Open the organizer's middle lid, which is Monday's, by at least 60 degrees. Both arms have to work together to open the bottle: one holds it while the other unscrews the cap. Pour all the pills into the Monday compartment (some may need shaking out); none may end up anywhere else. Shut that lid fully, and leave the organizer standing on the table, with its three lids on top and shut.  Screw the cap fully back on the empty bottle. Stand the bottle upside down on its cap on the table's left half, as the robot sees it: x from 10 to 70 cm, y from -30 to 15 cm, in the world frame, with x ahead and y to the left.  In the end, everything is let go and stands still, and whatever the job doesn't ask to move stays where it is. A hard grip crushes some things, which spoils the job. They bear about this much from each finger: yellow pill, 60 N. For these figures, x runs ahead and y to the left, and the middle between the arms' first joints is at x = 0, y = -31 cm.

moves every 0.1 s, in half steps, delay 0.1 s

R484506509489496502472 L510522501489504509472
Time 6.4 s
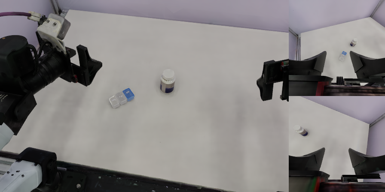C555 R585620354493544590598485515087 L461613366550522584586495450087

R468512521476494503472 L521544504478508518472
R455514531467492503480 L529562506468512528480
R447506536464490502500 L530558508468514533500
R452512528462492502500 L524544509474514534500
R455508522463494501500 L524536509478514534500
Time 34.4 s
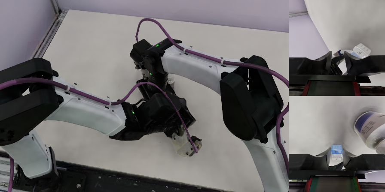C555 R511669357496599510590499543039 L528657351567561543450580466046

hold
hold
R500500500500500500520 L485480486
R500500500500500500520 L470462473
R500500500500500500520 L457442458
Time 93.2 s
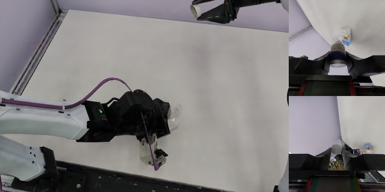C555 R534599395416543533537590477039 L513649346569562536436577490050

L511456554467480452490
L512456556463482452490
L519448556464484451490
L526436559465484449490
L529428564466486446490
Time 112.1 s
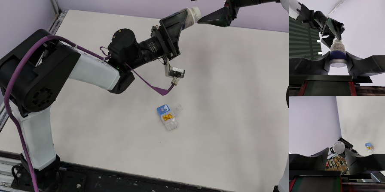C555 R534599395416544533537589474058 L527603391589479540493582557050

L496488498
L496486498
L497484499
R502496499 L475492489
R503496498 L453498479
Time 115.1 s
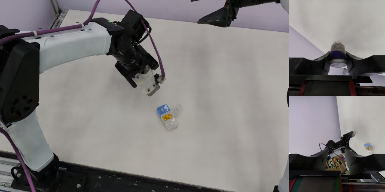C555 R534600395416543534537590476058 L494651385529593521425536444050

R499496498 L480524498476490535490
L485516497481492530490
L491500496489496520490
L495492499493496516490
L497490502494498513490
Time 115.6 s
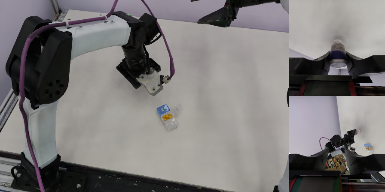C555 R534600395416543534537590476058 L491659384510599508424513436050

L499492505494498513490
L501498506494498513490
L499500503492498514490
L499496503492500514490
L500488504496500509490
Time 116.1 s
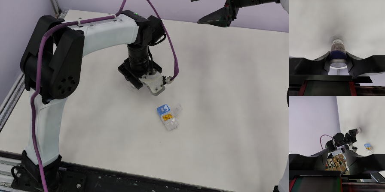C555 R534600395416543534537590476058 L491662385502600502425503434050

L500482504
L499478503
L503478505
L505476509
L505476509
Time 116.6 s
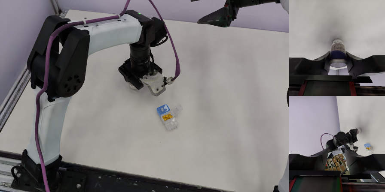C555 R534600395416543534537590476058 L490662385500600500426500433050

L507480508
L502488503
L501492502
L501494502
L501494502
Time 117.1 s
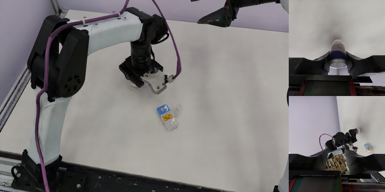C555 R534600395416543534537590476058 L491660385499600501425500433050

L501496502
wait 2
L501504502
L501510502498502501490
L501512502
L501518502
L502524503498500504490
L501524502
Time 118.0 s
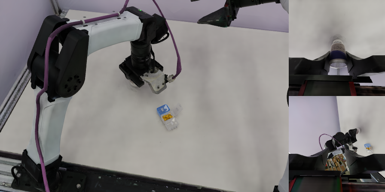C555 R534600395416543534537590476058 L491660385500600501425500434050

L502528503
L504528502495500503490
L504530502
L504532502495500503490
L503532501495500503490
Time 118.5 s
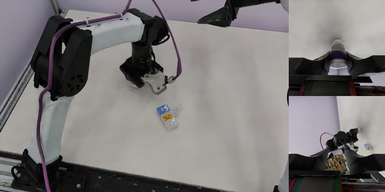C555 R534599395416543534537590477058 L491663386498600500425498434050

L504532502495500503490
L504532502
L500500500500500500490
L500500500
hold
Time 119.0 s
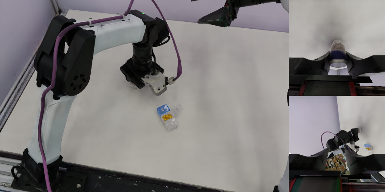C555 R534599395416543534537590477058 L491664386497600499425497434050

hold
R500500500498500501460 L500500500500500500521
R500500500498500501460 L500500500500500500521
R500500500498500501460 L500500500500500500520
R500500500498500501480
R500500500498500501486
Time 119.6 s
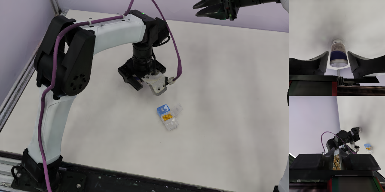C555 R534599395416543534537590477000 L491664386497600499425497434070

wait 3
R504528484495498491500
R507554468492498482500
R509554467491498480500
R512566461491496473500 L500472500
R514568457492494467500 L500442500
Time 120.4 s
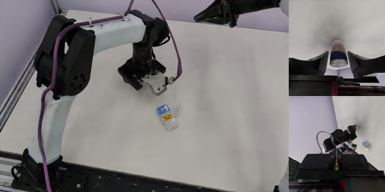C555 R536606392419550531543586472000 L491663386497600499425497434070

R512584446489492462500 L500416500
R513592439487490459500 L498404497
R511592440489486458500 L496402481500500500500
R514590441489484458500 L497402472501502502500
R513566455491488466500 L496428470
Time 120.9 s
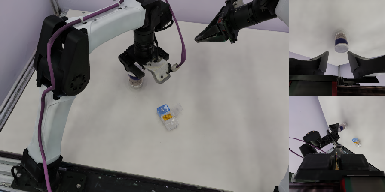C555 R537619384428566524559575469000 L493648388499600501425500434070

R514562457492488467500 L514446452511502496500
R513560455492486467500 L529464439522502490500
R511556456492486470500 L531476438522502487500
R512560453489484469500 L549478446531500477500
R514562452489484469500 L559488458535498473500
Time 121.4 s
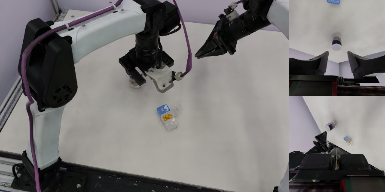C555 R538629378439577516572563470000 L498640373503599510420509441070

R516558456490484471500 L550502466531494475500
R515562454489484469500 L558500464531494470500
R514562452488482468500 L566496461533496465500
R513558455489482469500 L557496467529494467500
R512560453486480469500 L561492462528494460500
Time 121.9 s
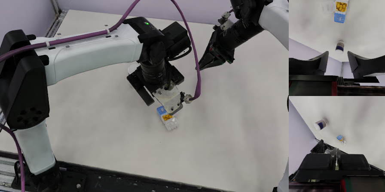C555 R539636373448585510581553473000 L506642363514596523419524446070

R510566454486480469500 L567492460527494456500
R511562459486482471500 L556496469523494461500
R506572455482480469500 L558502464523494456500
R501578455480478466500 L563508461523494449500
R503574461480482470500 L548508472519492457500
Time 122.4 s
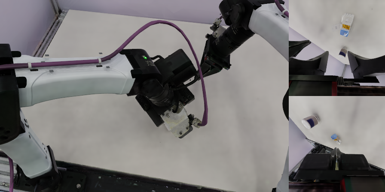C555 R539642369458591505589542480000 L514644352531589534424544453070

R498578462479480468500 L548512474517494453500
R499572466480482470500 L548510483516494451500
R500568468483482471500 L538520482514494452500
R501554474484484477500 L533506490512494461500
R503544477487486478500 L538498494509494460500
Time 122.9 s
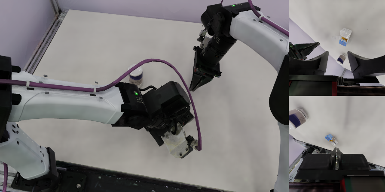C555 R535651364469595495594530485000 L517652344544581538430558458070

R505538481488488479500 L534492499507494461500
R505538481488488479500 L527500495506494464500
R503538477486488480500 L522502494505494469500
R505538476487488482500 L525496495505496469500
R506536478487488482500 L521496497503496470500
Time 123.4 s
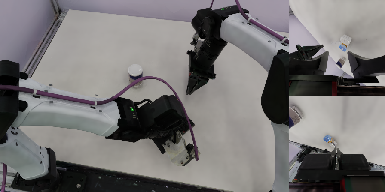C555 R533654364475596493596525489000 L520655342554574540438567460070

R507534480488488484500 L518498499504494472500
R507534480487488482500 L516500495504496475500
R507534480486490485500 L519496496502496476500
R509530481487492487500 L516494500501496478500
R512526481487492487500 L512494505502494483500
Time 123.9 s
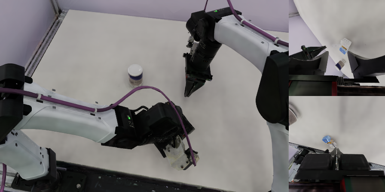C555 R532655363477597492597522491000 L521656341559570541442571461070

R513524483488492488500 L509496504501494486500
R513524483488492488500 L506498503500494488500
R513524483488494488500 L504500502500494488500
R511522484491494489500 L504500502499496491500
R506514487493496492500 L505498501499496491500
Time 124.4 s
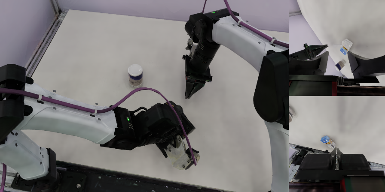C555 R534658362481597488598518492000 L522656341561568542445574460070

R503502494 L506496503500498493500
L505496501
hold
hold
L497504499
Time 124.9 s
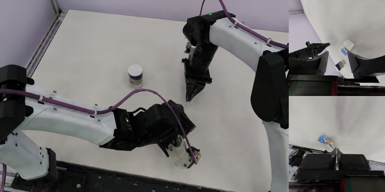C555 R534658361483597486598517493000 L523655341563565543449576459070

L497504499
L497504499
L497504499
L497504499
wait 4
R498510501499500498500 L501520502500500507460
R496518498496500498500 L502536503498500513460
R495526496 L503550505496500516460
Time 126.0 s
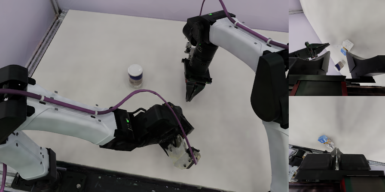C555 R534659361483597485598516493000 L522660341559569542445572458029

R494530494494500497500 L505546509497498515469
R493530492494500497500 L512528509499500510474
R491532489492500498500 L517512509500500504490
R489532490492500498500 L517502506499500503500
R489532490492500498500 L511508503
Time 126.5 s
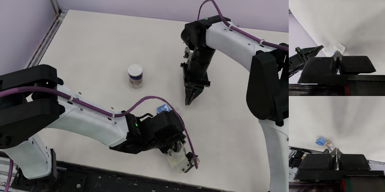C555 R534664359485597480599514493000 L522666342554573542441568458000

R489532490494500497500 L505512501
R489532493494502497500 L502516499497502506500
R481516491497498499500 L500516496495502508500
R474502487500496500500 L498516497495502508500
R469484486505494501500 L497516495495502508500
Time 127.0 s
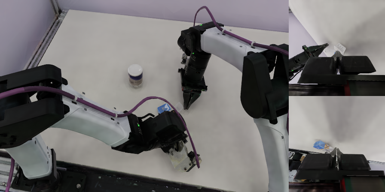C555 R533668358486596477599512494000 L522666342554572543441569458000

R467470487508494502500 L497516495495502508500
R466462485510494506500 L497514495495502508500
R464452486513494506500 L497514495495502508500
R459450485513492506500 L497516495495502508500
R453450479513490506500 L494514494495504508500
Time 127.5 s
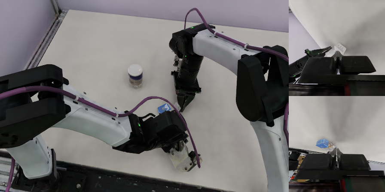C555 R526666355487597479599513501000 L523666343554572543441569458000

R449462477510488506500 L493514492495504508500
R449470477509488507500 L493514492495504508500
R450478478508490505500 L493514492495502508500
R453482483506490506500 L493514492495502508500
R465482492506496506500 L493514492494502506500
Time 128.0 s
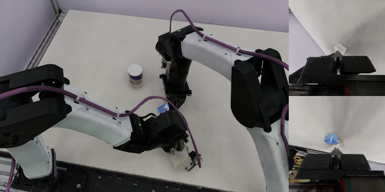C555 R519665351489597479599514510000 L523666343554573543441569458000

R472492496503498505500 L491514493494502506500
R480504493501498502500 L493514492494502506500
R483506494 L493514492494502506500
R483512494498500501500 L491514493494502506500
R485518495497500499500 L493514492496502505500
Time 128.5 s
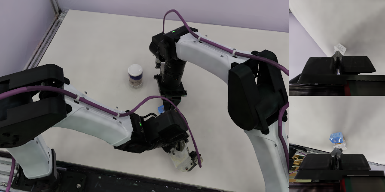C555 R517664350489597480598514513000 L523666343553573543441568458000

R489516497 L493514492496502505500
R492516498497502499500 L491514493496502505500
R492514498497502499500 L491514493496502505500
R491514501 L491514493496502505500
R492516502497504499500 L491514493496502505500
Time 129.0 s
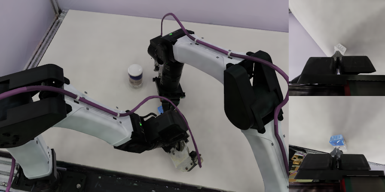C555 R516667350490597478598513513000 L523666343553573543441568458000

R493516500 L493514492496502505500
R495514499 L491514493496502505500
R495514499 L491514493496502505500
R495514499 L491514493496502505500
R495514499 L491514493496502505500
R495514499 L491514493496502505500
R495514499 L493514492496502505500
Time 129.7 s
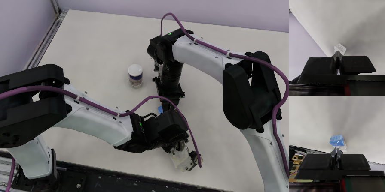C555 R516667350490597478598513512000 L523666343553573543441568458000

R495514499 L491514493496502505500
R495506499 L494508494
R494498497501500502500 L494502494496502500500
R497470502507500508500 L492480491497502495500
R499442505513502511500 L488460491500504488500
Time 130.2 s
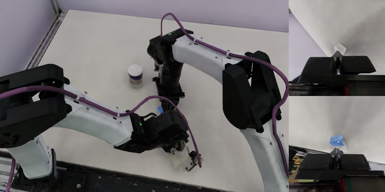C555 R516667350490597478599513511000 L523666342553573542440568458000

R502412511521504516500 L480434486502504480500
R505382516528504520500 L477406485504502472500
R506388515525504518500 L492410495507500473500
R503412510518502515500 L505428501506500475500
R506448503510502508500 L506462503505498485500
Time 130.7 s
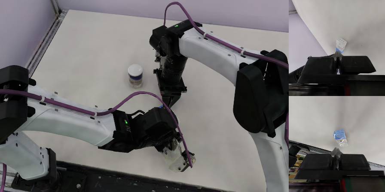C555 R515655352483598488598518512000 L519657340560569541445573459000

R506472499 L504478502504498491500
R506476499 L505478501506498490500
R506476499 L506476506505498488500
R506476499 L506476506505498488500
R503476498 L509474507505498488500
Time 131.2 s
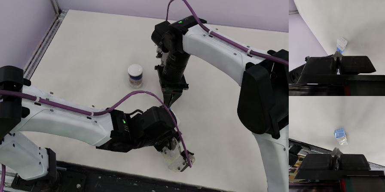C555 R516655352483598489598518512000 L518658340559570541444572459000

R501478497 L512472505505498488500
R500486496 L509480504504500491500
R500496496 L505490504
R501506495
R502508496
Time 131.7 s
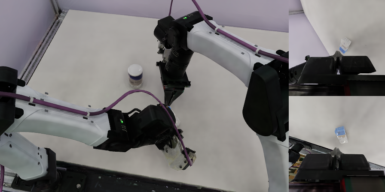C555 R516651352480598491597521512000 L520654340563565542449576460000

R502508496 L497504499
R499504498 L497504499
R499504498 L497504499
hold
hold
R501504502
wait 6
R523484515499508498540 L485468497498498501540
R544464527496514498540 L470434497498498501540
R565444540496522498540 L459402494498498501540
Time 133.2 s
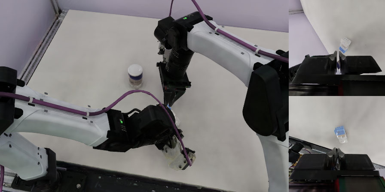C555 R519649354480598491598520508040 L517651340563565542448576460040

R577436545494526497540 L456382493499498498540
R581438536491526496540 L459384494498500501540
R578440526488524495531 L452396493497498506530
R552464509488514495509 L460440496494498510508
R528482493488506495500 L471474498495498512500
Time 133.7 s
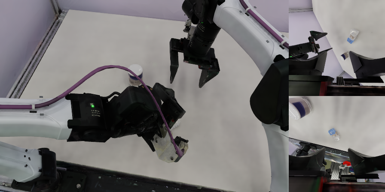C555 R532637365479598495598521493085 L512629338566561543453579461086

R510498482488502495500 L482502501495500512500
R499502482492498498500 L489508502494500510500
R495502491 L495498503496500505500
R494500494 L499496503
R494500497 L504492502
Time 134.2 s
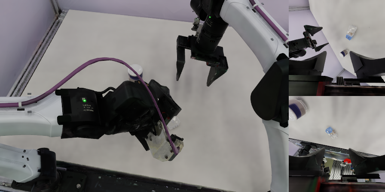C555 R535637363481598491598519490086 L509631339562565543449576459086

R494500497 L507490500
L506496499
hold
hold
hold
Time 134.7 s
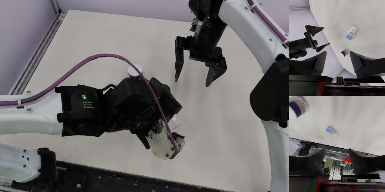C555 R534637362480598490598519491086 L510629339563565542449576459086

hold
hold
hold
hold
hold
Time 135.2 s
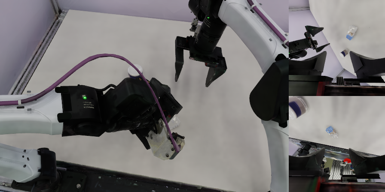C555 R534637362480598490598519491086 L510629339563565542449575459086

hold
hold
hold
hold
hold
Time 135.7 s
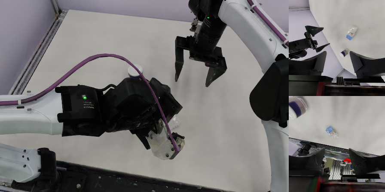C555 R534637362480598490598519491086 L510629339563565542449575459086

hold
hold
hold
hold
hold
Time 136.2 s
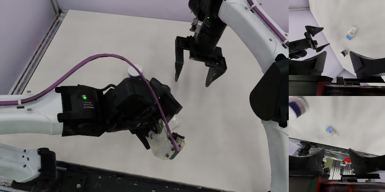C555 R534637362480598490598519491086 L510629339563565542449575459086

done
